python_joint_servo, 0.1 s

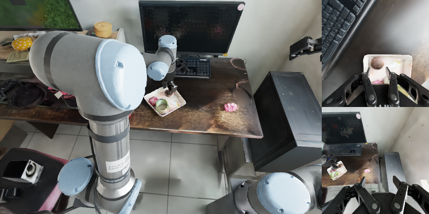R joints -73 -53 -113 -78 81 16, 366 -389 415, 46 -2 -89, -3 -100 1, 88. L joints -104 -112 -107 -51 90 39, 516 56 49, 0 1 -100, -80 -61 -1, 54. Camera -102 11 790, 56 8 -83, 9 -100 -4
right.servo_j([-1.272, -0.922, -1.968, -1.367, 1.420, 0.286])
right.gripper.move(0.088)
left.servo_j([-1.811, -1.960, -1.871, -0.883, 1.575, 0.673])
left.gripper.move(0.054)

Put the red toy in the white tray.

left.servo_j([-1.741, -1.828, -1.975, -0.913, 1.574, 0.320])
left.gripper.move(0.062)
